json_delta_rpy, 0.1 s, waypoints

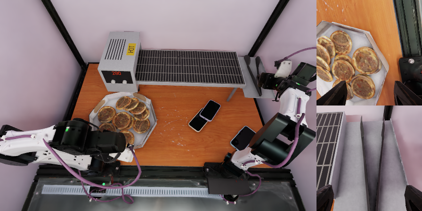R 385 -499 246, 83 -5 -56, -8 -100 -3, 75. L 47 170 223, 27 -24 -93, -91 24 -33, 50. Camera -147 1 851, 52 2 -85, 2 -100 -2

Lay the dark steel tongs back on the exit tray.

{"right": {"position": {"x": -2.0, "y": -1.2, "z": 6.1}, "rotation": {"roll": -1.1, "pitch": -0.6, "yaw": -0.1}, "grip": 0.85}, "left": {"position": {"x": 0.1, "y": 0.2, "z": 0.2}, "rotation": {"roll": 0.2, "pitch": 0.5, "yaw": 0.0}}}
